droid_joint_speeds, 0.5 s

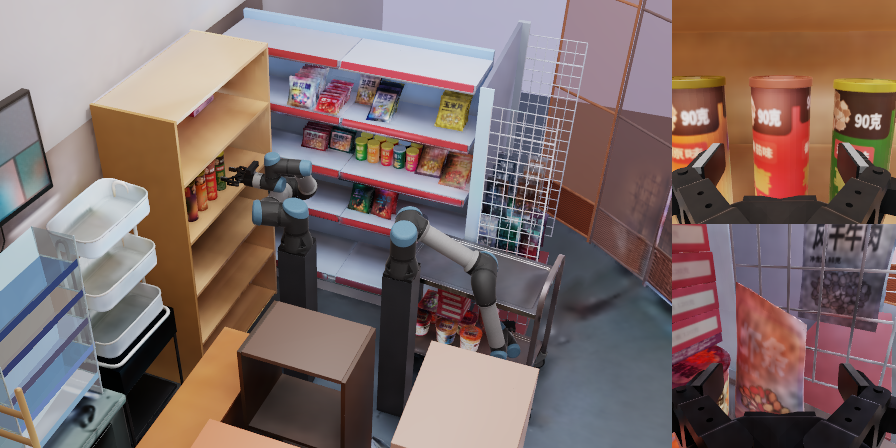R joints -261 29 44 -109 -21 -146, 436 -667 -943, 88 44 -21, 45 -89 0, 85. L joints -166 17 -148 132 13 180, 107 671 -158, -2 100 0, 100 2 0, 82. Camera -2856 -1071 2003, 75 30 -59, 37 -93 0

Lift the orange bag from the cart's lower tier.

[0.09, 0.06, -0.06, -0.16, 0.07, 0.17, 0.00, 0.00, 0.00, 0.00, 0.00, 0.00, 0.00, 0.03]
